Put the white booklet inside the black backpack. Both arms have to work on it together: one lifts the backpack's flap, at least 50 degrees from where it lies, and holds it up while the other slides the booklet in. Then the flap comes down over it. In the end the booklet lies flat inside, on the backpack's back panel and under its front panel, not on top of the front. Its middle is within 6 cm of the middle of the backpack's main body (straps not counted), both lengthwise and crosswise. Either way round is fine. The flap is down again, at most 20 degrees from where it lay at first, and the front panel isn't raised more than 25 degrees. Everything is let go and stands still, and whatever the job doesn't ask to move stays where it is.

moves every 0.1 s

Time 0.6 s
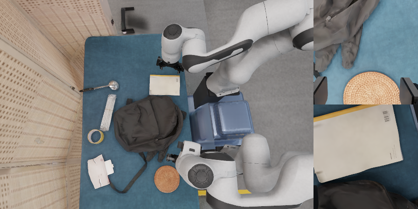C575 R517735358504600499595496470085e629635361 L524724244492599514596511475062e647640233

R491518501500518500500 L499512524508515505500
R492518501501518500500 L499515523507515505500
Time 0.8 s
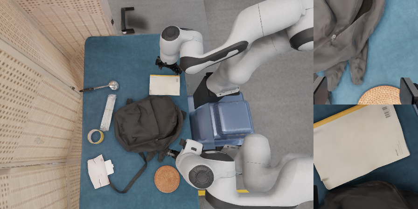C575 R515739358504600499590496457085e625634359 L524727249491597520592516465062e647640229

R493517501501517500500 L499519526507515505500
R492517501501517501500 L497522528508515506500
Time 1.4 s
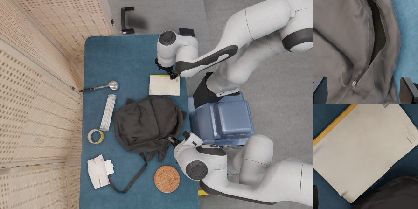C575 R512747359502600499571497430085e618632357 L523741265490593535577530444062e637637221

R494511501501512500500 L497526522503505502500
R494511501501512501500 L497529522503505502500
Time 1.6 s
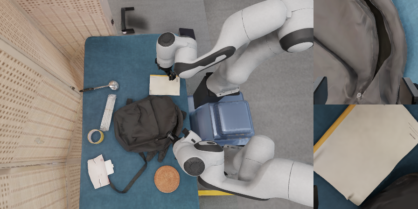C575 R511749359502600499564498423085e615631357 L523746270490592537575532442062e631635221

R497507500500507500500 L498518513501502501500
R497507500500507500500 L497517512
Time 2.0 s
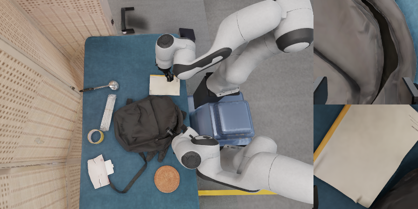C575 R509753360502600499553498416085e611631356 L522756275490592538574532441062e619632223

R496508500500507500500 L497522511
R496506500500507501500 L495517508
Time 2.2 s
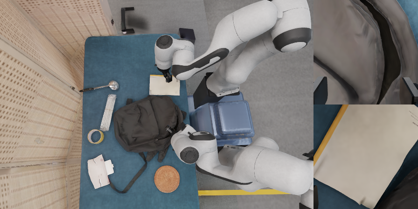C575 R509754360502600499549498413085e609630356 L522760278490592537574532441062e611631226

R495508500501510501500 L495522509
R495512501501511500500 L496535512
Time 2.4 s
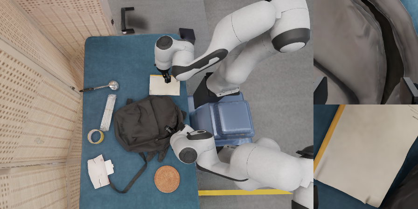C575 R508756360501600499542499409085e608630356 L521766279490592538574532441062e605630229

R496509501500507500500 L495523509
R494509502500510500500 L495504504
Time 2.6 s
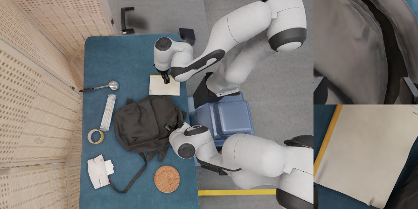C575 R507758360501600499536499407085e605630356 L520770281490592537574532441062e599630234

R493513502501516500500 L498496498
R492518501501516500500 L501499498
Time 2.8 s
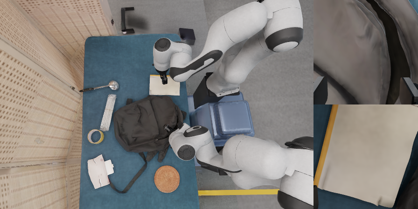C575 R506761360501600499524499403085e602630357 L520769281490592538574533441062e600630233

R492516501501513501500
R494510502501511501500
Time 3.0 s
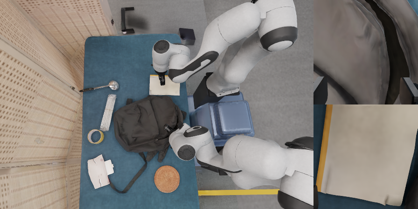C575 R505764361500600500514499401085e598630357 L520770281490592538574532441062e600630233

R497505501501505500500
R497505500500504500500
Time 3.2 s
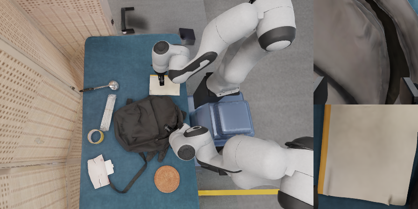C575 R504765361501600500511500401085e596630357 L520770281490592538574532441062e600630233

R496506501500506500500
R496508501500506500500
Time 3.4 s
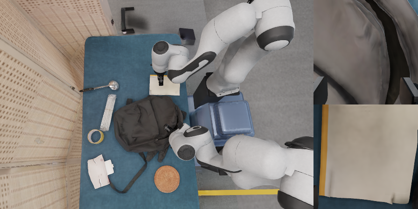C575 R504766361501600500506500400085e595630358 L520770281490592538574532441062e600630233

R496508500500506500500 Le501500505
R496506501500507500500 Le501500505
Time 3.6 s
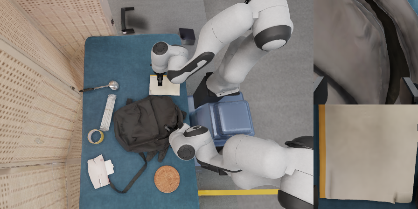C575 R503768361501600499501499400085e593630358 L520770281490592538574532441062e600630234

R497505501501505500500
R497503501
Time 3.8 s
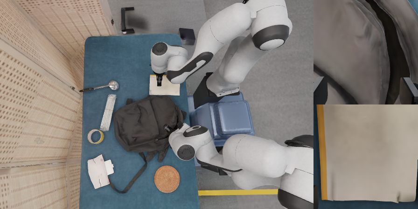C575 R503769361501600500498500400085e592630358 L520770281490592538574532441062e600630234

R498501500
R499501500
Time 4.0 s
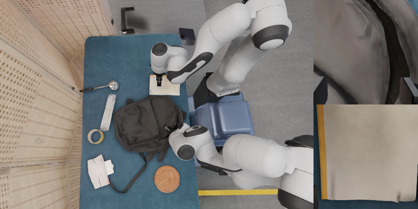C575 R502769361500600500498500400085e591630358 L520770281490592538574532441062e600630234

hold
hold
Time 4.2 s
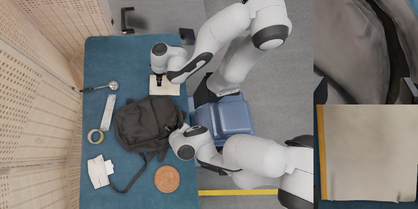C575 R503769361501600500498500400085e591630358 L520770281490592538574532441062e600630234

hold
hold
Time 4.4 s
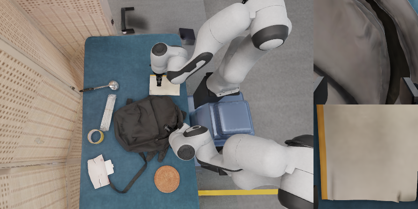C575 R502769361500600500498500400085e591631358 L520770281490592538574532441062e600630234

hold
R487508499
R475516499
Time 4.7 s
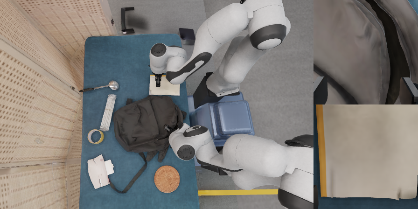C575 R499771361500600501498501400085e587631360 L520770281490592538574532441062e600630234

R472519499
R474519501
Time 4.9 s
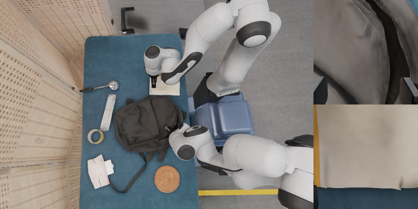C575 R493775361501600500498500400085e578633363 L520770281490592538574532441062e600630234

R475517500
R477518499
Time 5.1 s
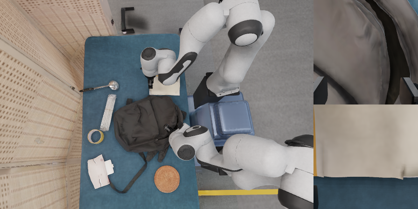C575 R488779361500600500498500400085e572635365 L520770281490592538574532441062e600630234

R479523500
R482526500
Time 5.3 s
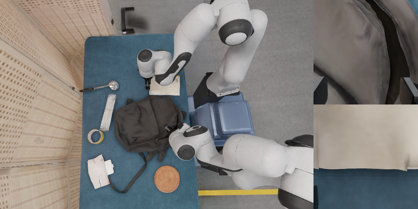C575 R484784361501600500498500400085e565639367 L520770281490592538574532441062e600630234

R485524499
R490528500
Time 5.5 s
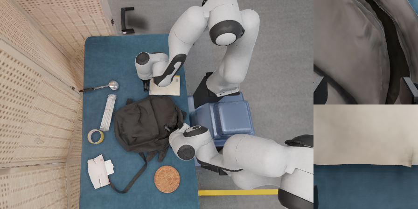C575 R482790360501600500498500400085e558642369 L520770281490592538574532441062e600630234

R494529501
R498523500
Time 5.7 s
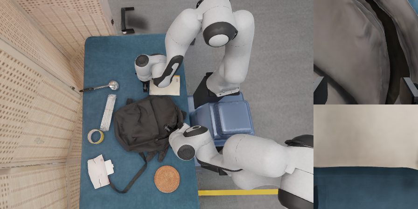C575 R481796360501600500498500400085e554645369 L520770281490592538574532441062e600630234

R499515500
R500507502
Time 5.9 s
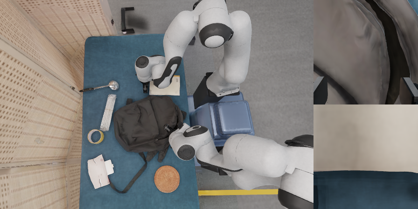C575 R481798360501600500498500400085e551647370 L520770281490592538574532441062e600630234

R501506501
R500504500
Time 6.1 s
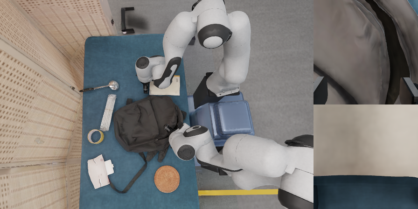C575 R481800360501600500498500400085e551648369 L520770281490592538574532441062e600630234

R506499501
R514499501
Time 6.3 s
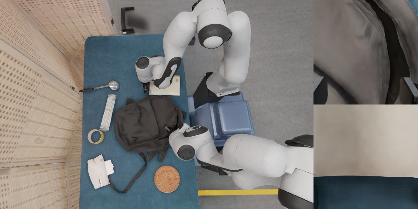C575 R482799360501600500498500400085e551647369 L520770281490592538574532441062e600630234

R528499502
R537499504500499500500e516487491
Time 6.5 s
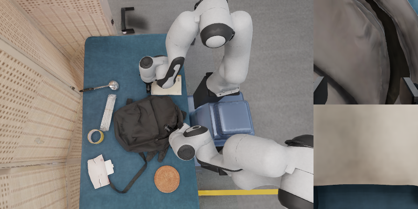C575 R488799361500600500498500400085e553645369 L520770281490592538574532441062e600630234

R527499503e512491492
R526499502500497500500
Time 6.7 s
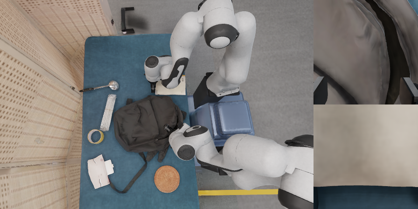C575 R494799361501600500499500400085e556643367 L520770281490592538574532441062e600630234

R527499502500496500500
R525499504
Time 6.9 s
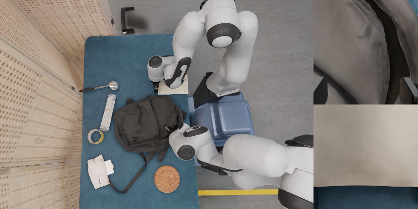C575 R499799362501600500502500400085e558642367 L520770281490592538574532441062e600630234

R523499502500497500500
R517499501500497500500
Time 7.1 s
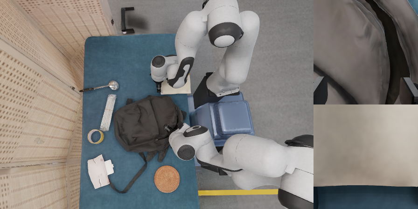C575 R503799362501600500504500400085e560641367 L520770281490592538574532441062e600630234

R517499501500498500500
R508499502
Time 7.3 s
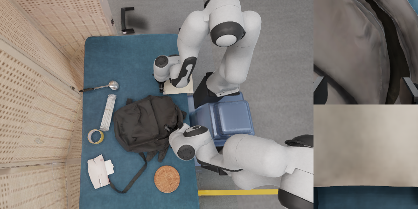C575 R506799362501600500505500400085e561641367 L520770281490592538574532441062e600630234

hold
R496484501
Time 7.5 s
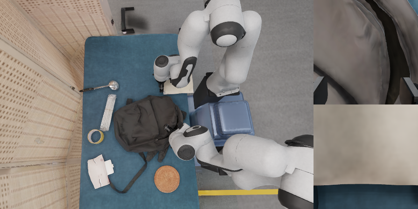C575 R505799362500600500505500400085e562640367 L520770281490592538574532441062e600630234

R494469501
R496473501
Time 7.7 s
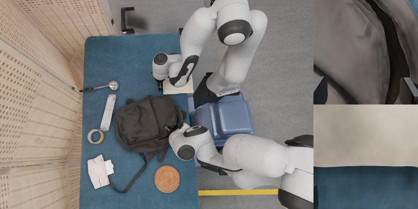C575 R503792362500600500505500400085e567637366 L520770281490592538574532441062e600630234

R502491500
R504506499
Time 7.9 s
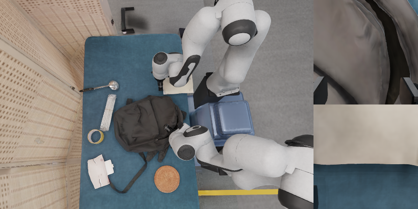C575 R504791362501600500505500400085e569636366 L520770281490592538574532441062e600630234

R500503501
R499498501
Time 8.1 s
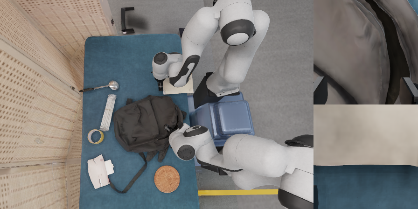C575 R504792362500600500505500400085e568637366 L520770281490592538574532441062e600630234

hold
hold
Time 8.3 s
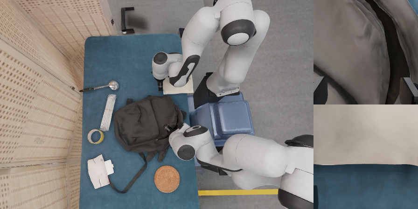C575 R504791362500600500505500400085e569637366 L520770281490592538574532441062e600630234

hold
hold
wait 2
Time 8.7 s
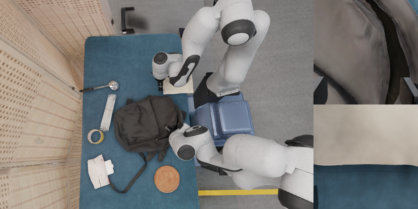C575 R504791362500600500505500400085e569637366 L520770281490592538574532441062e600630234

R500500500500500500463 L500515504501501500500
R500500500500500500463 L499529508
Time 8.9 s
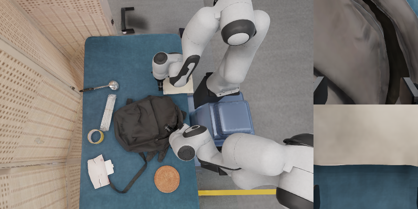C575 R504791362500600500505500400077e569637366 L521773282490592539574533441062e597631238

R500500500500500500466 L497537510
R500500500500500500475 L493531512
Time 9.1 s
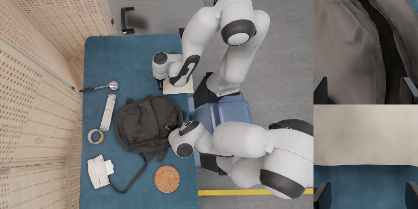C575 R504791362500600500505500400058e569637366 L520781284491592538574532441062e589633248

R500500500500500500485 L493525512
R500500500500500500494 L495522510
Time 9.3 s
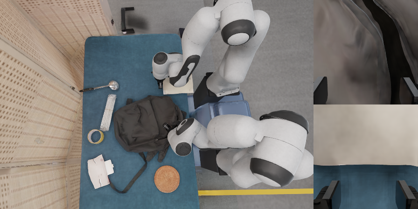C575 R504791362500600500505500400048e569637366 L519786286490592539574533441062e585635254

L496519510
R506494510493502501500 L497509506
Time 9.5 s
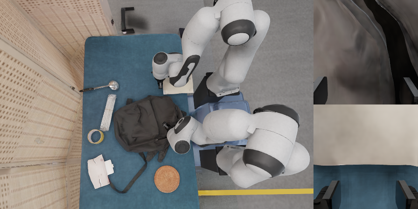C575 R504791362500600499505499400047e569636366 L519789288490592539574533441062e582637259

R512488520486505502500 L498502501
R518485527481506503500 L497495500503500500500
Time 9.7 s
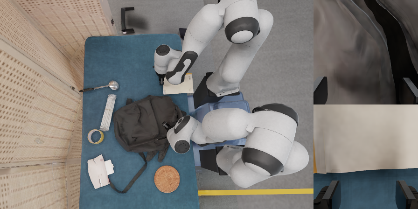C575 R507789367499599489501489401047e573635367 L519789288490592539574533441062e582637259

R521485523480505503500 L495491501506499499500
R522487519479506504500 L494485499513496497500
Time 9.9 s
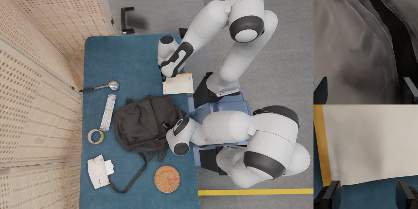C575 R511786371497597476497476403047e578633367 L518787288490589545575536445062e583636256

R525487523479506505500 L494481496517494495500
R526490521481505504500 L492479495518493495500
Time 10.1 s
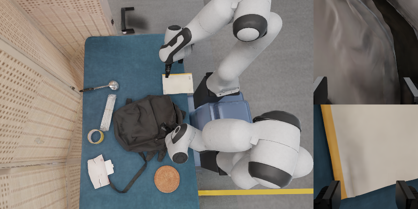C575 R517784376492592462493461408047e582632368 L516782288491582556580540454062e583635251

R526494517483505502500 L491481495516493496500
R528496516483505503500 L490484496515491495500
